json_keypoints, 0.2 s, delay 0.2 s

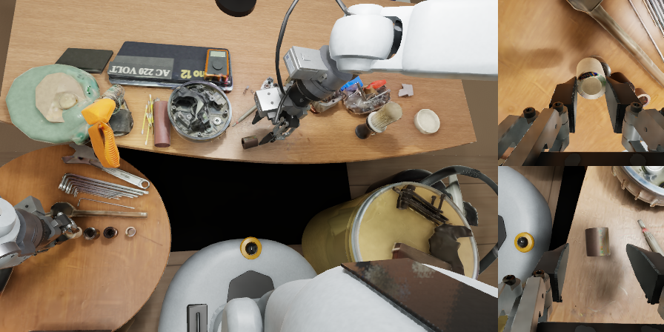R 394 36 75, -17 35 -92, 97 20 -11, 54. L 190 456 -68, 3 -10 -99, 61 -78 10, 26. Camera 149 201 705, 25 -21 -95, -5 -98 20
{"right": {"points": [414.4, -6.4, 185.8, 357.4, 28.6, 79.5, 429.6, 43.2, 71.4]}, "left": {"points": [186.1, 467.8, 51.7, 204.3, 438.3, -65.4, 176.3, 474.1, -69.9]}}

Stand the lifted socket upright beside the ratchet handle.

{"right": {"points": [409.4, -4.7, 181.5, 357.4, 24.0, 70.7, 430.0, 42.3, 66.7]}, "left": {"points": [195.1, 479.5, 40.6, 205.5, 459.3, -78.5, 183.4, 485.1, -79.9]}}
